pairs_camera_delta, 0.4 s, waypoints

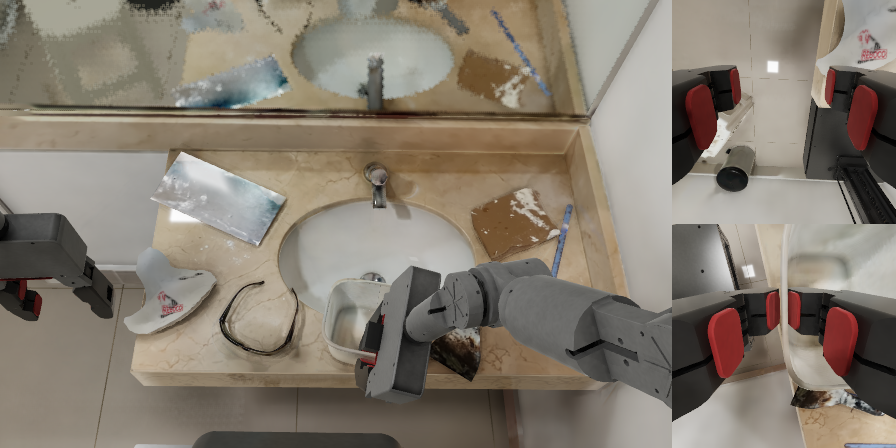R 56 237 1099, -18 34 92, 22 -90 37, 20. L -463 144 1088, -1 48 88, 100 1 1, 106. Camera 1155, 1 -48 -88

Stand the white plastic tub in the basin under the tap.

R: position x=+0 y=+0 z=+4 rotation rx=+0.1 ry=+0.1 rz=+0.1 grip=-20 | L: position x=+0 y=+0 z=+0 rotation rx=+0.0 ry=-0.1 rz=-0.1
